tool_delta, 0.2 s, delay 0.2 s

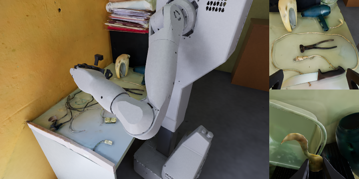R 233 641 1387, -8 99 8, -70 0 -71, 19. L -179 489 867, 43 47 77, 88 -1 -48, 89. Camera 770, 0 57 82, 100 0 0

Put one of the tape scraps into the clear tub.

R495447506502503512481 L500500500500500500499
